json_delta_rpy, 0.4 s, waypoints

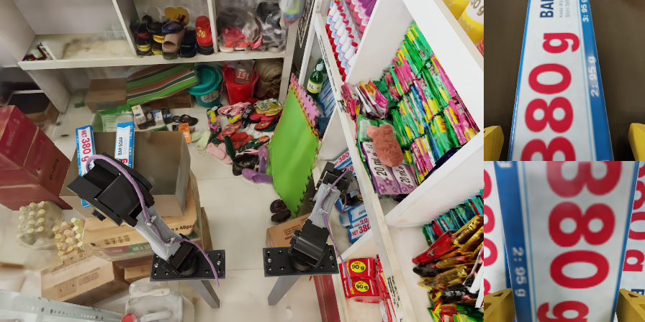R 344 -520 -273, 5 -98 -17, -100 -5 -3, 67. L 281 393 8, 77 8 -63, 11 -99 2, 85. Camera -195 9 870, 53 -1 -85, -4 -100 -1

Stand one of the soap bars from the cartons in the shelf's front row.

{"right": {"grip": 0.35}, "left": {"position": {"x": 0.9, "y": 1.2, "z": 1.2}, "rotation": {"roll": 0.2, "pitch": -0.1, "yaw": 0.1}, "grip": 0.86}}
